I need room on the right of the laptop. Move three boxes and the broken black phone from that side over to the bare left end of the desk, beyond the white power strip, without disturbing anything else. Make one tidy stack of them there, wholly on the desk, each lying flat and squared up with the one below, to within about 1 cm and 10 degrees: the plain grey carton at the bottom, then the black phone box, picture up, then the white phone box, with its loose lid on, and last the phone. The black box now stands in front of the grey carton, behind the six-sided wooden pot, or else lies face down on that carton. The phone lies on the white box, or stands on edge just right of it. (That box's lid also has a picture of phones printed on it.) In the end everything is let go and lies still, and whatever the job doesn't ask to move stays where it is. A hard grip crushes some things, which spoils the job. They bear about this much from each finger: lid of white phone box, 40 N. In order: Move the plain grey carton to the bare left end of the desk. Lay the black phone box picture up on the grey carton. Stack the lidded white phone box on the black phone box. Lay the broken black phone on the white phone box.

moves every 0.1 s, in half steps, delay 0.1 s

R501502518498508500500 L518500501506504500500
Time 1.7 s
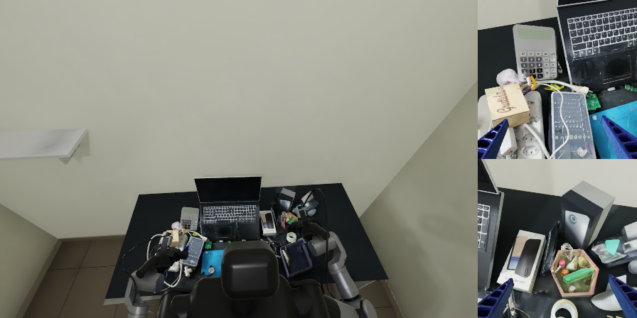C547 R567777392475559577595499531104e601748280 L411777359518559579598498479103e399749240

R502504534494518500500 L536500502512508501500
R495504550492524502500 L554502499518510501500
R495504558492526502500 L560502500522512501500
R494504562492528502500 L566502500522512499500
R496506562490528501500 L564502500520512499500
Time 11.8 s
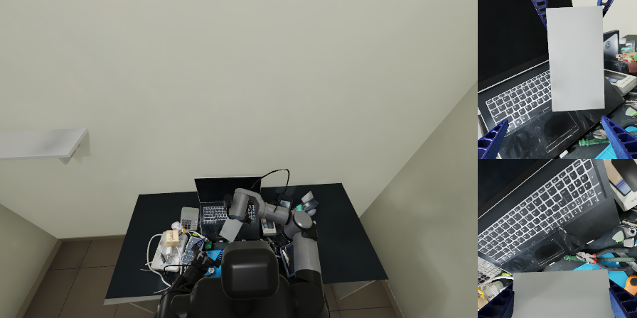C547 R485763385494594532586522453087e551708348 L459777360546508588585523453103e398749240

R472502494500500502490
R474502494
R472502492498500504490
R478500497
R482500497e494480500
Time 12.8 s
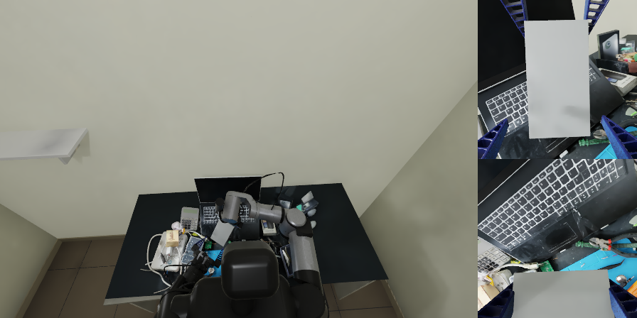C547 R476765382491595531585523453087e546704348 L459777360546508588585523453103e398749240

R490498499
R498496504e500488500
R498496504e502488500
R500496504
R500496504
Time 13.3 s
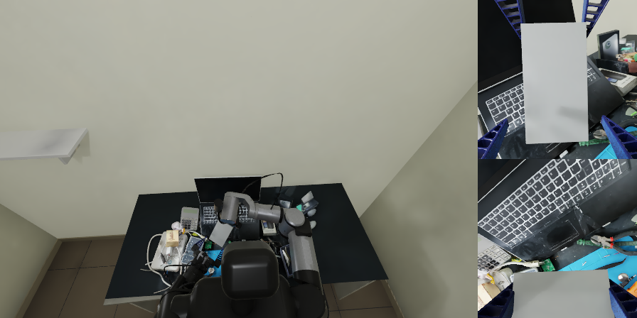C547 R475765382491595531585523453087e545703348 L459777360546508588585523453103e398749240

R500496502
R500496502
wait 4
L509502517
L518504533
L520502541
L518502539
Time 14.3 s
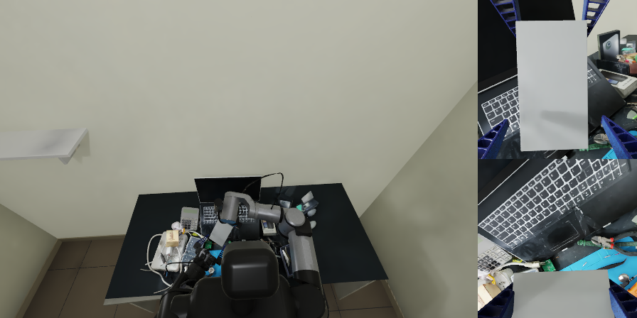C547 R475764382491595531585524453087e545703348 L462778365547509588585523453103e403754243

L514502533
L511502525e511518523
L509502521e505512520
L511500515
L509502513
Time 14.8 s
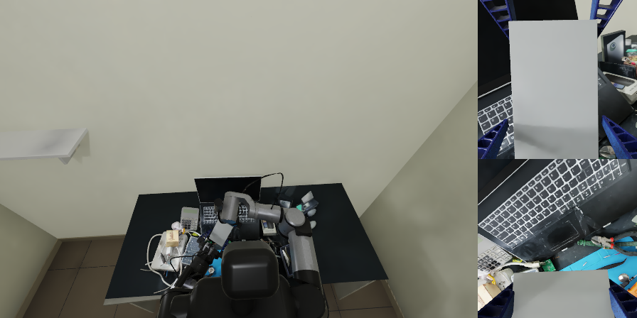C547 R475764382491595531585524453087e545703348 L464778371546508588585523453103e407759247

L505502510
L505502510502500500500
L506502508
L506500508
L506500508
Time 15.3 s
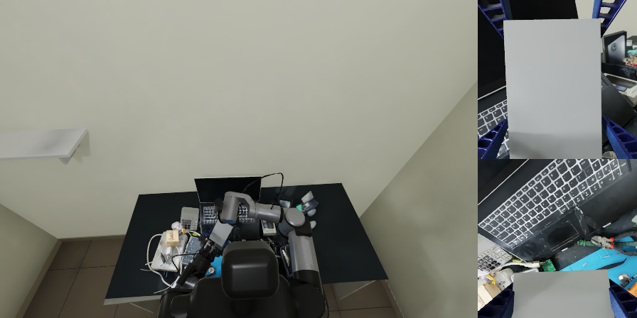C547 R475764382491595531585524453087e545703348 L466778373547507588585524453103e409761250

L504500506
hold
hold
hold
L500500500500500500471
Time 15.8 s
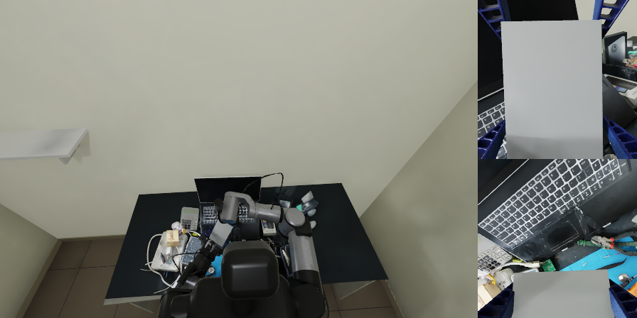C547 R475764382491595531585524453087e545703348 L466779374547507588585524453103e409762250

L500500500500500500471
L500500500500500500483
L500500500500500500488
L500500500500500500488
L500500500500500500488
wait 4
R500500500498500500517
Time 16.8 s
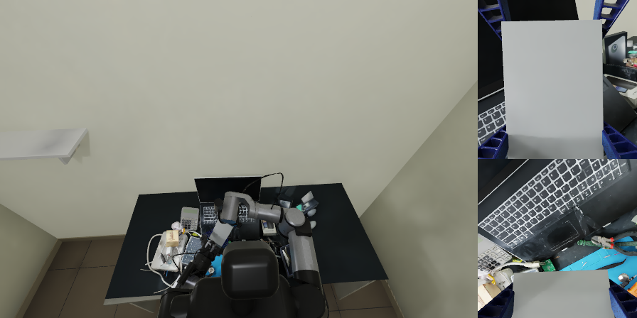C547 R475764382491595531585524453087e545703348 L466779374547507588585524453087e409762250

R500500500498500500517
R500502500500500500513
hold
hold
hold
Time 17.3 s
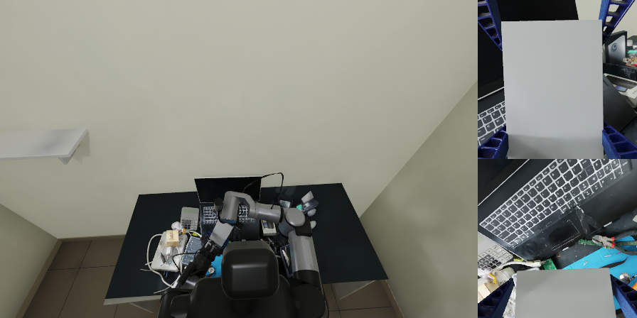C547 R474764382491595531585524453103e545702348 L466779374547508588585524453087e409762250

hold
R502494498
R502486496
R507462490
R511444487
R532452498504500498500 L478502497496498500490
R554470509506500494500 L458502496490494499490
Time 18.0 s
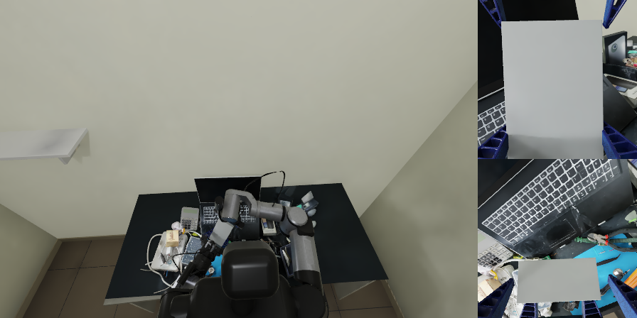C547 R478756380492594532585523453103e548698348 L465778374546508588585523453087e409761249

R565488518506500492500e548472497 L438506492486490501490
R565496518504500492500e548474495 L432504492484488499490
R567500522507500490500 L428506490482488499490
R565504520506500492500 L428504490484490499490
R567506522506500492500 L428504490484490499490
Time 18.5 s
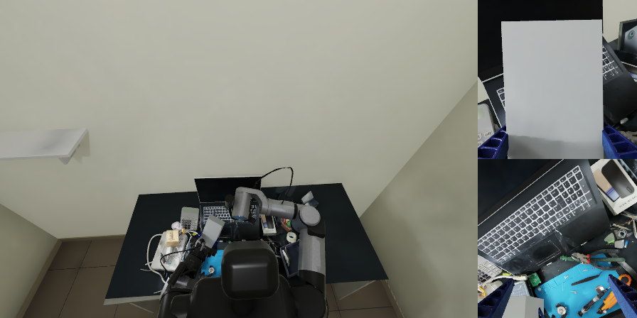C547 R493755385498593536586520453103e558694347 L450780372539519590589517458087e408758244

R567506522504500492500 L428506490484488501490
R565506522504502492500 L428506490484488501490
R565506522506502492500e541486486 L428506490484490499490
R565506522506500492500e541484486 L426506490482490501490
R567504520507500490500 L426506490482488501490
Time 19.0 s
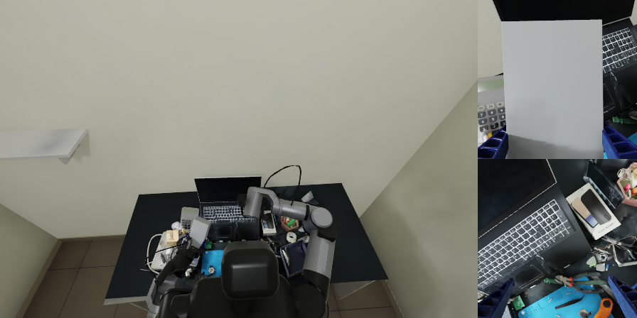C547 R510756391505591541587516453103e569693345 L433781370531532590593511465087e404754241

R565506522507500490500 L428504490484488501490
R565510522504500492500 L428506490484490501490
R565512526504502492500 L426506490484490499490
R565512526506502492500 L424506490482488499490
R561516526506500492500 L424508490482488501490
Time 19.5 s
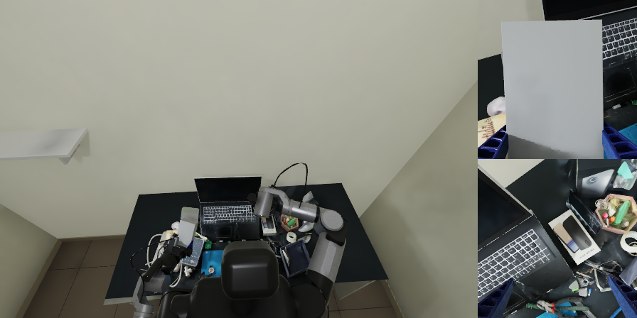C547 R527758397512588546588512454103e578693341 L415782367522545587596505473087e397748241

R560518528506500492500 L426506490484490501490
R560522530505502490500 L424506490484488501490
R558524529505502490500 L424508490482488501490
R554528533506502492500 L426508490482488499490
R554530535506502492500 L424504490484488499490
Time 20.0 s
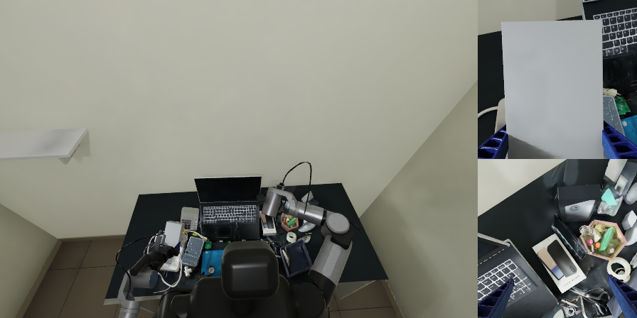C547 R543764406520584551588508454103e584696338 L395784364514559580598501482087e389741244

R548536535504500492500 L424504490484488501490
R544540539504500492500 L424506490482488501490
R540544538504502492500e498536504 L426504490482488499490
R538546538504502492500e494538506 L424502492484488499490
R536546538504502492500 L424504490484488501490
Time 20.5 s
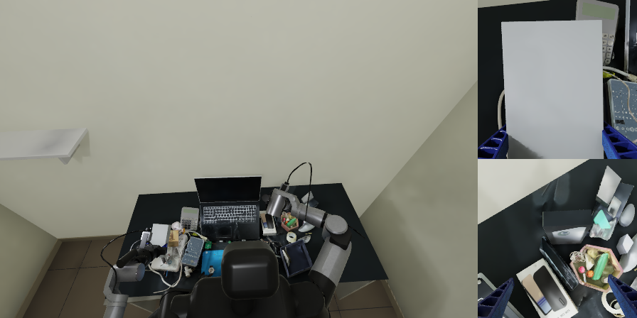C547 R554774416526579555588504454103e585701338 L377785362507570571600498492087e382733249

R538544540506502492500 L424506490484488501490
R532540534504502494500 L424506490482488499490
R530534530502500494500 L424506490482488499490
R517518517 L424506492484488501490e484484535
R508508504 L428510490484488499490
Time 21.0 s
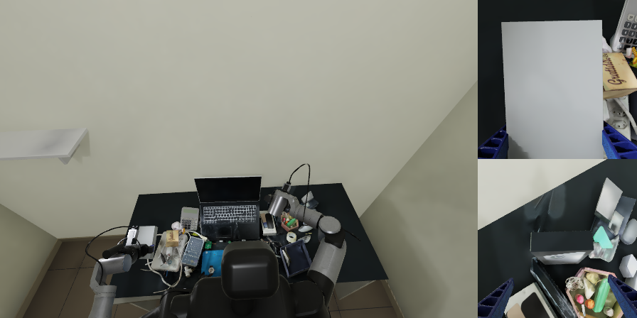C547 R561782424530576558588501453103e582707339 L361786360501579562600498501087e377727255

L430514490484488499490
L429514488484490499490
L429518488482490499490
L429520488482488499490
L432524490484488499490
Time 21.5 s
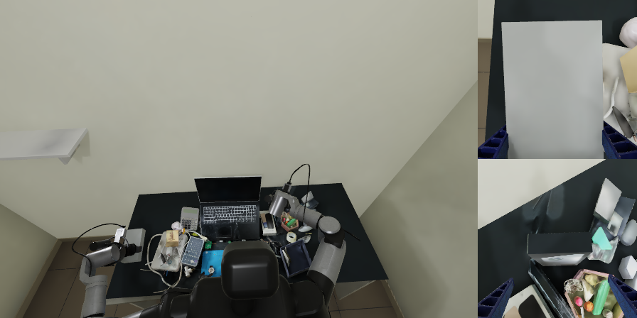C547 R561783424530576558588501453103e582707339 L343790357496587550599499510087e373724266

L435528488484488499490
L441536488486488499490
L444542491488490499490
L460554492490492497490
L476564493494494498490
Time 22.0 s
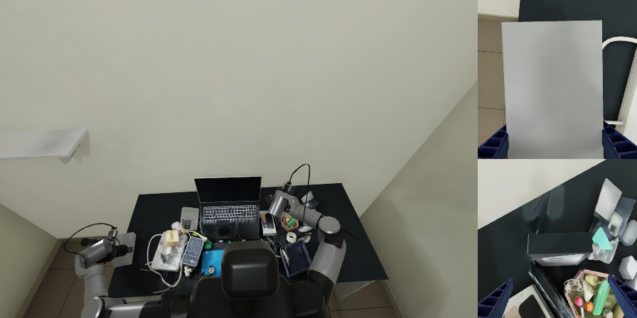C547 R561783424530576558588501453103e582707339 L328799355493592539598500518087e373724279

L490570495
L496566496
L500540496
L498534496
L498536500
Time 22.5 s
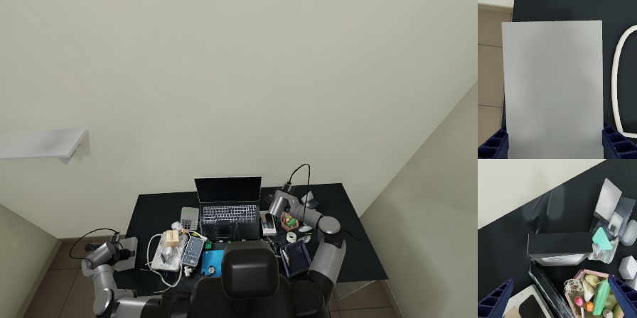C547 R561783424530576558588501453103e582707339 L326813355493592537598500520087e377730287

L500540496
L498528496
L498524496
L500520496
L500516498
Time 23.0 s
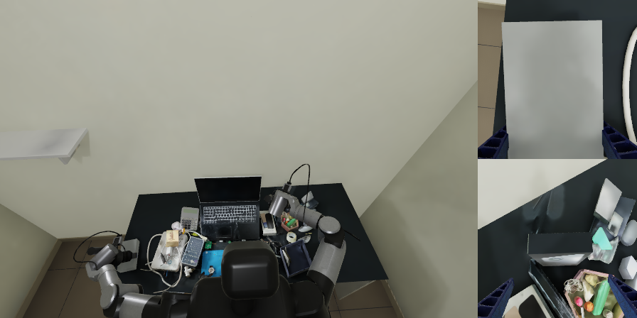C547 R561783424530576558588501453103e582707339 L327821355493592537598500520087e379733292

L498512498
L498512498
L498512496
L500512496
L500510496
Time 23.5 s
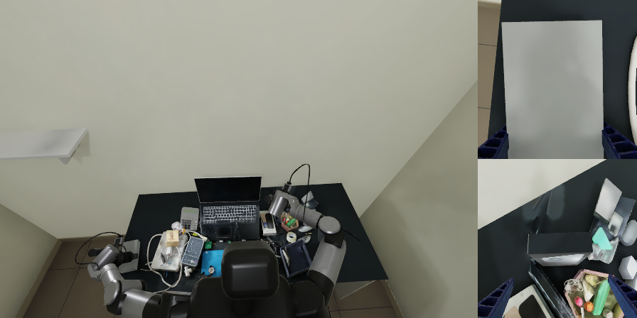C547 R561783424530576558588501453103e582707339 L326824355493592537598500520087e381734295

L500508496
L500508496
L502506494
L502506492
L502506492
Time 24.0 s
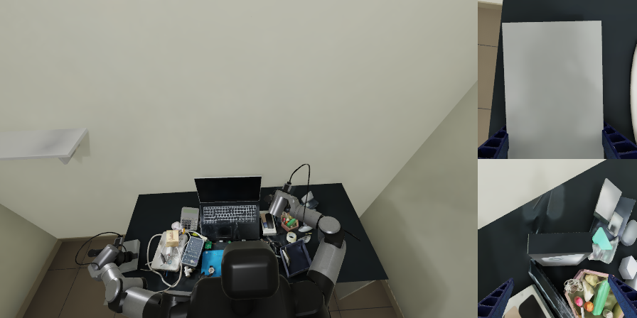C547 R561783424530576558588501453103e582707339 L326824355492592538598500520087e381733297

L502506492
L502506492
L502506492
L502506492
R502508504 L502506492498500500517
R506516508 L502506492498500500517
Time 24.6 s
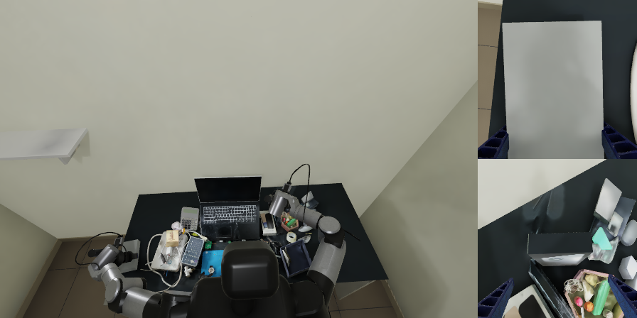C547 R561783425530576558588501453103e582708340 L326825355492592538598500520090e381733296

R509526511 L502498494498500500513e498500496
R513532515500502500500 L500484502e493496488
R513534517 L496462500
R515534519 L498444496
R515532521 L500436496
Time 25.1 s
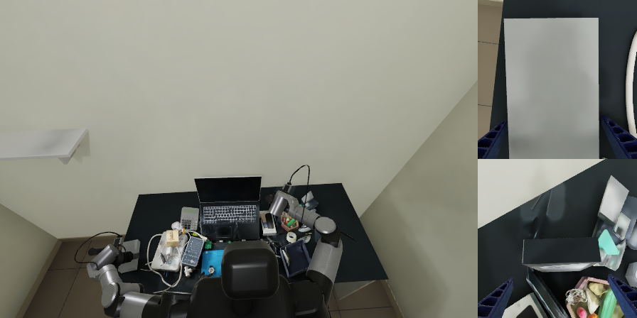C547 R563790429530576558588501453103e579712341 L327819354492593536598500521102e379733290

R517532519 L500438496
R511520511 L500460498
R510516509 L500464500
R507516512 L502464498
R509518511 L498462500
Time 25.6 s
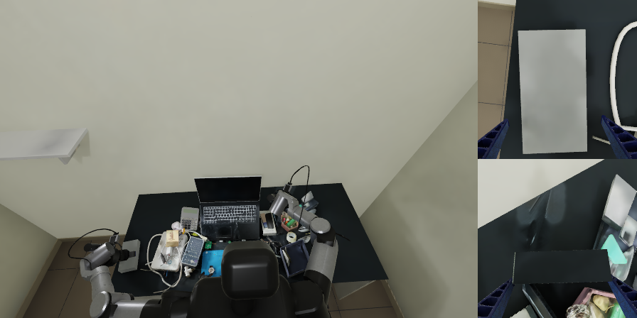C547 R566796433530576558588501453103e576715341 L327808353492593537598500520102e375728283

R508514506 L502470500
R506510504 L500474500
R504510502 L500478500
R502508502 L500482500
R502508500 L502484502
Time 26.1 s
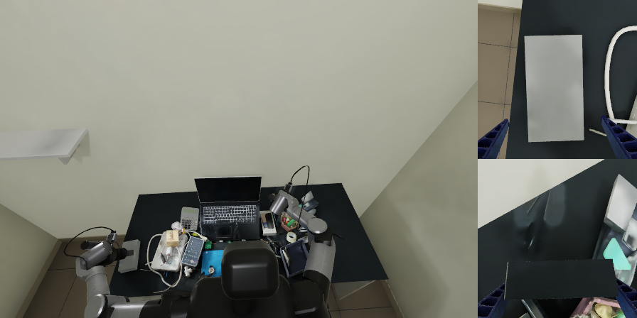C547 R567798434530576558588501453103e574717342 L327804352492593537598500520102e374725280

R502506500 L502486500
R502506500 L500486500
R502506502 L500486500
R502506502 L500488502
R502504500 L502492502
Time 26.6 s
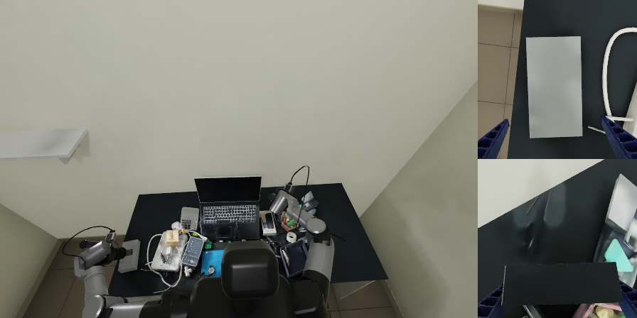C547 R567799435530576558588501453103e573718342 L327801352492593537598500520102e373724279

L502494502
L500494502
L500494502
L500494502
hold
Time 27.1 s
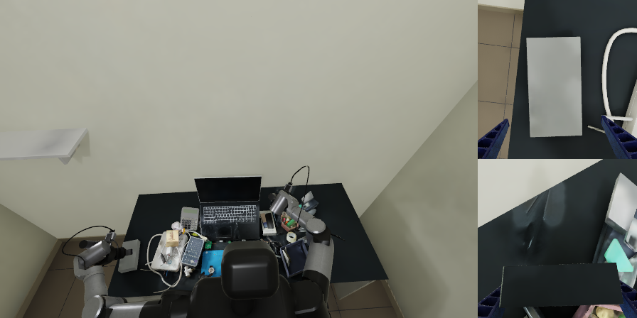C547 R568799435530576558588501453103e573718342 L327800352492593537598500520102e373724279

hold
hold
R500500500500502500470 L514492501504502498500
R500500500500502500470 L530486502506504498500
R498492500500500500482 L542478502510508501500
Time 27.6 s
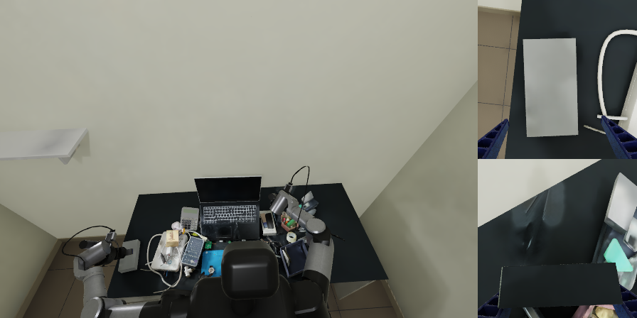C547 R568800435531576558588501452088e573717342 L330799352493592539598499519102e373723275

R500484502500500500486 L550474505514510503500
R502458506502500500486 L552474503514510503500
R503434510502500500486 L554476503512510501500
R501422512 L552476503512510501500
R497422510 L554476503514508501500
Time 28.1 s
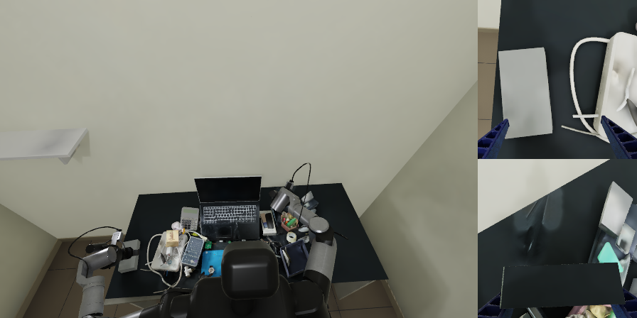C547 R568790435531576557588500452088e575713342 L343792353496587549599498511102e374723262

R498422508 L554478503514508501500
R498422506 L556480503514510501500
R494424502 L556482503514510501500
R492424498 L556484503514510501500
R479440481500500504490 L556486505516510501500
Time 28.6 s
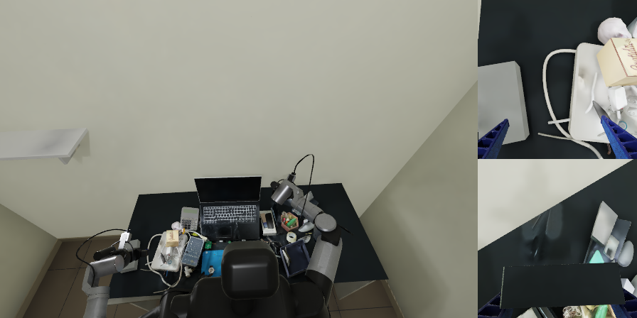C547 R568772435531576557588500452088e579704341 L357787354500580560600498502102e377726252

R466454464498500506490e521486489 L556488503516510501500
R457474451496498508490e523496487 L558490503514510501500
R455486449498498508490 L558490503514510501500
R459494446496498508490 L558490503516508501500
R455498445496498508490 L558492503516508501500
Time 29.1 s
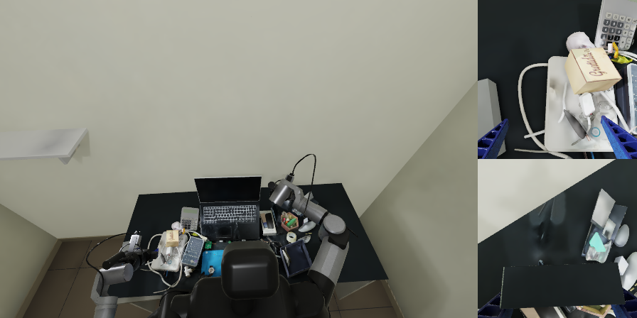C547 R560767424526580554588503452088e583701339 L370785355505573569600498495102e382730245

R457496447498498508490 L560492506514510501500
R455498447496498508490 L560494504514510501500
R455496449496498508490 L560496504516510501500
R451496453496498508490 L562498502514510501500
R446496457496498508490 L562496502514510499500
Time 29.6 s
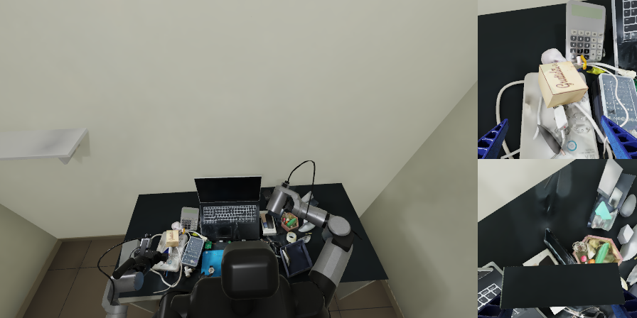C547 R548767408520584550588508453088e586700338 L386783356511562578599501485102e389736238

R442496459496498508490 L562496504514510499500
R438494464498498508490 L560498504514510499500
R438494466498498508490e479512513 L562496504516510501500
R436496468498498508490e473514514 L560498502514508501500
R434498470496500508490 L562498502514510499500
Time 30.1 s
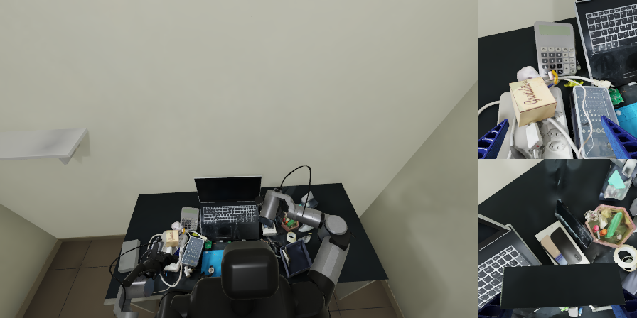C547 R534767399514587547588511453088e582701340 L400781357517552583597504478102e396741234

R434498472496498508490 L560498504516510499500
R433494476498498508490 L560498504514508499500
R435494478496500506490 L562498502514510501500
R431494480496498508490 L562496504514510501500
R431494482498500508490 L560500502514508499500
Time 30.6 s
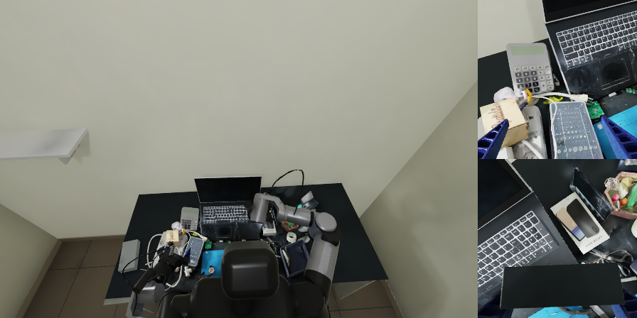C547 R516768391507590542587515454088e573703344 L417781358525540588595508469102e402745231

R433496482498500508490 L562498504516510499500
R431496482496498508490 L562498502514510499500
R433496484496500508490e455488511 L560500502512508499500
R431496484498500508490e453486511 L560498502514508499500
R433496484498500506490 L560496504514510499500e479494509
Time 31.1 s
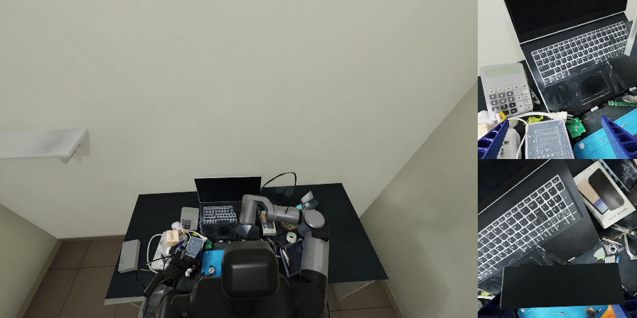C547 R499768386501592538586519453088e562704347 L432780359532528590592513463102e405746231

R433498482496500506490 L560500504514510499500e465490518
R433496482496500506490 L562500502514510501500
R433496482498500508490 L562502502514510501500
R437496484498500508490 L556498503514510501500e470500530
R458496494 L536500502508506498500
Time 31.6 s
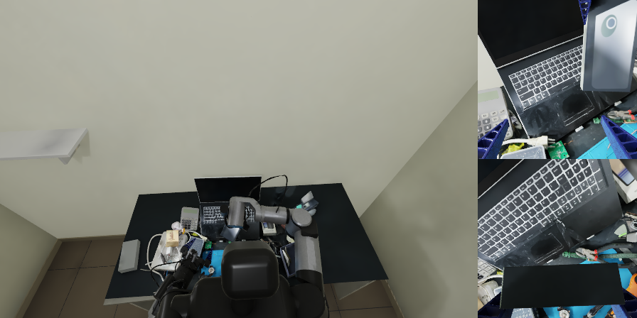C547 R484768381496594535586521453088e552704348 L445779359539518590589518458102e400746234

R466494496498500504490 L532500500506506500500
R466496494 L532500502506506500500
R464496492500500504490 L530498502508506500500
R470496494500500504490 L524498501506504500500
R480496499 L518502501e506508504
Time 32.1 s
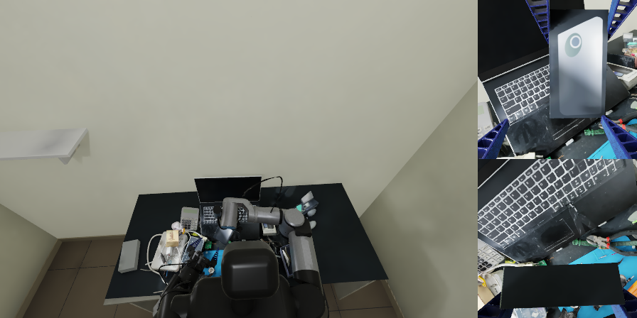C547 R475769378493594533585522453088e545704348 L453779360544512589586521454102e397747239

R486494499e494486500 L516500501504502500500
R490494501e498486500 L514500501
R496496504 L512500501504502500500
R496498502500500502490 L512500501
R494498500 L512500501504502500500e508508500
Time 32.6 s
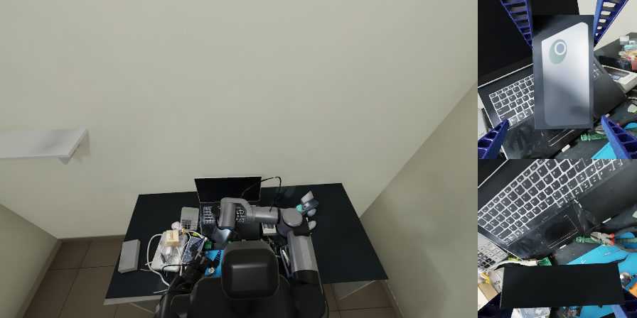C547 R472768378492594533585523453088e543703348 L456779360545510589586522454102e397748240

R494498500 L512500501
R492496500 L512500501502502500500
R494496500 L508500500
R496496502
R498496502
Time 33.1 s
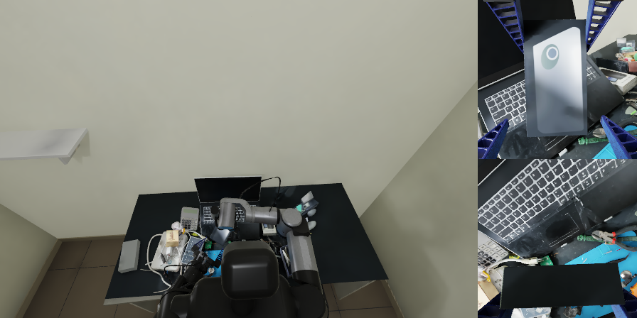C547 R472769378492594532585523453088e543703348 L458778360546508588585523453102e398749241

R498496502
R498496502
R498496502
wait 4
L509500517
L518502533
L520500541
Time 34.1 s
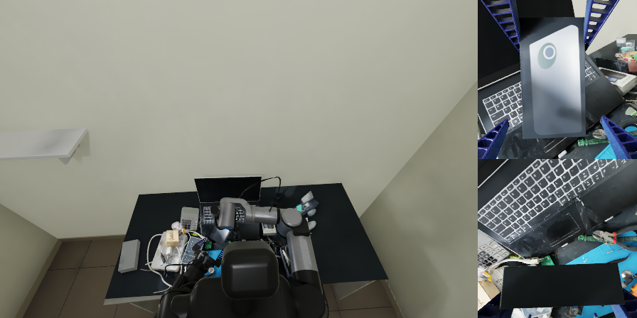C547 R472768378492594532585524453088e543703348 L460779363547508588585523453102e400752242

L518502537
L514502533
L510502527
L507500520
L507500516
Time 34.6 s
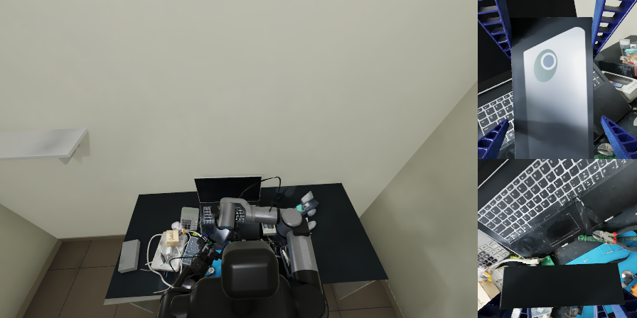C547 R472768378492594532585524453088e543703348 L464779370547508588585523453102e407759247

L505500514
L503500510
L503500510
L503502510
L503500510e499504512
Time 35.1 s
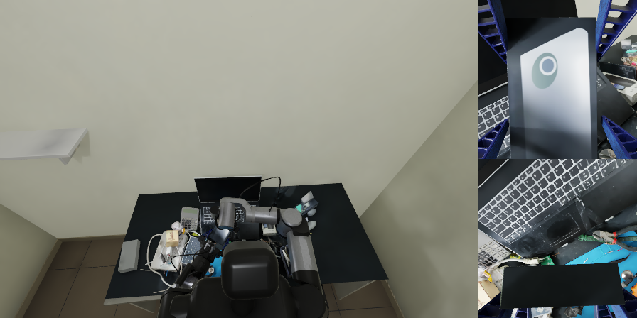C547 R472768378492594532585524453088e543703348 L466779373547508588585523453102e409761249

L504500508
L504500504
hold
hold
hold
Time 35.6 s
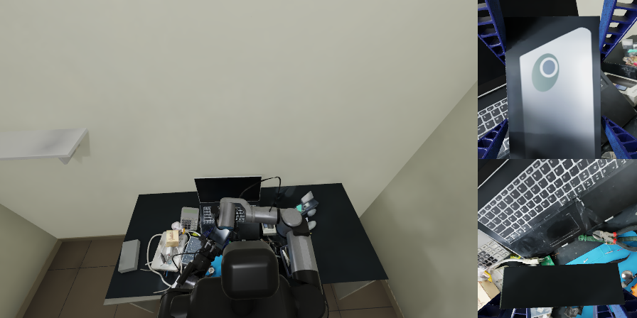C547 R472768378492594532585524453088e543703348 L466780374546508588585523453102e409762250

hold
L500500500502500500472
L500500500502500500472
L500500500500500502483
L500500500500500502487
L500500498500500500487
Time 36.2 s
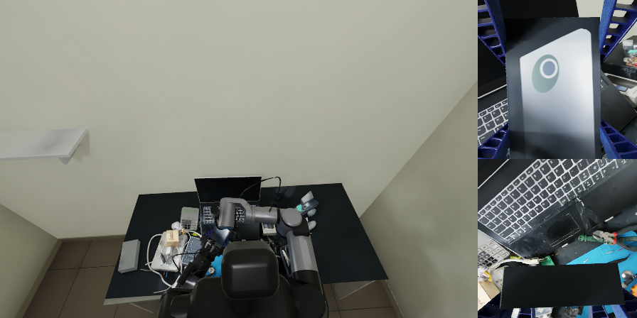C547 R472768378492594533585524453088e543703348 L466779374546508588585523453088e409762250

L500500498500500500487
hold
hold
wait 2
R500500500500500500516
R500500500500500500516
